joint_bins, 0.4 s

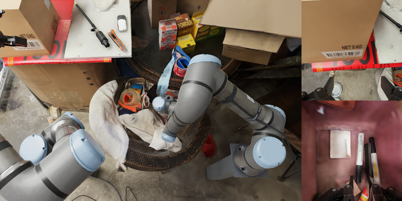R joints -19 -147 -115 -21 80 89, 317 -125 -247, 9 -28 -96, -32 -92 24, 26. L joints -44 -53 -111 -85 70 42, 373 538 438, 48 0 -88, -1 -100 -1, 88. Camera -170 -14 1137, 40 2 -92, 1 -100 -1

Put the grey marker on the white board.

123 118 132 135 127 123 75 128 128 128 128 128 128 255
